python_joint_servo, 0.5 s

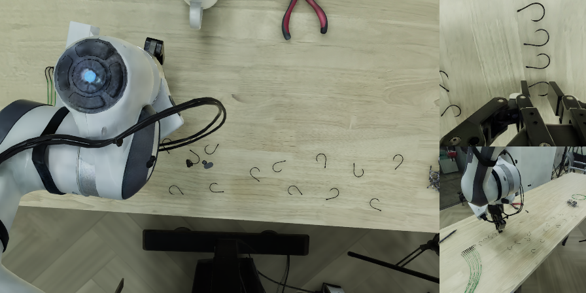R joints 30 54 -21 -95 29 143 96, 649 118 27, -1 0 -100, 97 -22 -1, 28. Camera 645 -10 751, -15 2 -99, 1 -100 -2
arm.servo_j([0.523, 0.943, -0.374, -1.658, 0.503, 2.501, 1.679])
arm.gripper.move(0.028)

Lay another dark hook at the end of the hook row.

arm.servo_j([0.519, 0.985, -0.374, -1.615, 0.519, 2.498, 1.688])
arm.gripper.move(0.000)
